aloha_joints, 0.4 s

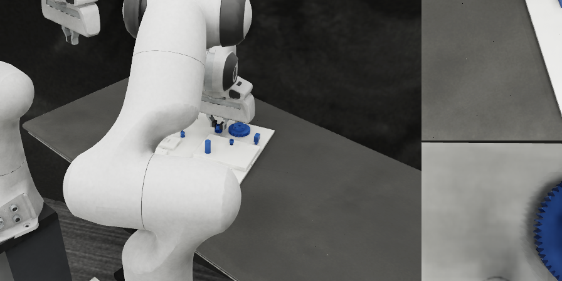R joints 32 46 0 -98 0 144 60, 563 108 41, 0 0 -100, 30 -96 0, 14. L joints 11 -30 13 -155 10 124 63, 325 400 290, -5 1 -100, -2 -100 -1, 0. Camera -382 -705 840, 62 55 -57, 66 -75 0
[0.187, -0.519, 0.229, -2.709, 0.171, 2.158, 1.094, 0.00, 0.563, 0.801, -0.002, -1.703, 0.004, 2.505, 1.049, 0.19]

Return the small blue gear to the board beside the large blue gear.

[0.187, -0.519, 0.229, -2.709, 0.171, 2.158, 1.094, 0.00, 0.565, 0.818, -0.003, -1.700, 0.004, 2.518, 1.053, 0.00]
